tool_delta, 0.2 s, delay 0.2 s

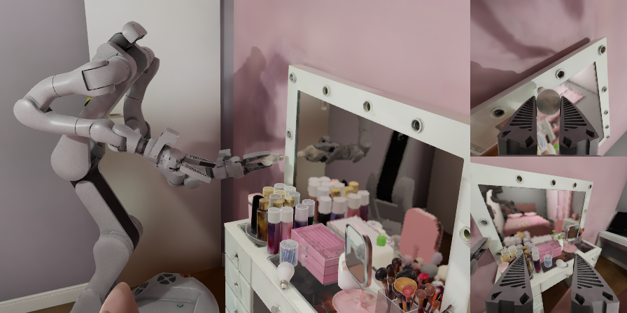R -87 643 1603, 93 37 -6, -7 3 -100, 119. L 138 727 1962, 97 -23 4, -17 -84 -52, 63. Camera 1013, 0 34 94, 100 0 0

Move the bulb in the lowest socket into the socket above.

R500500500500500500499 L512525509493514468495
